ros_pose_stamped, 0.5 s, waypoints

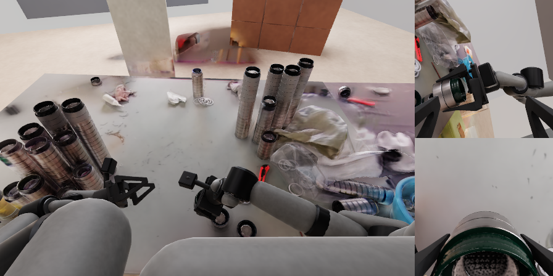R 365 74 160, 16 37 -91, 94 -34 3, 68. L 369 231 268, 32 -94 10, -37 -3 93, 88. Base. Camera 64 62 771, 69 0 -72, 0 -100 0
right_pose: {position: {x: 0.3654, y: 0.0739, z: 0.1597}, orientation: {x: -0.799, y: -0.564, z: -0.179, w: 0.107}}
right_gripper: {position: 0.0677}
left_pose: {position: {x: 0.3692, y: 0.2305, z: 0.2680}, orientation: {x: 0.673, y: -0.013, z: 0.255, w: 0.695}}
left_gripper: {position: 0.0875}
base: {forward: 0.0000, left: 0.0000, turn_left: 0.000}

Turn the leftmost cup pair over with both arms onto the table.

right_pose: {position: {x: 0.3286, y: 0.1025, z: 0.1055}, orientation: {x: -0.822, y: -0.548, z: -0.129, w: 0.087}}
right_gripper: {position: 0.0500}
left_pose: {position: {x: 0.3504, y: 0.2700, z: 0.2687}, orientation: {x: 0.714, y: -0.043, z: 0.279, w: 0.641}}
left_gripper: {position: 0.0882}
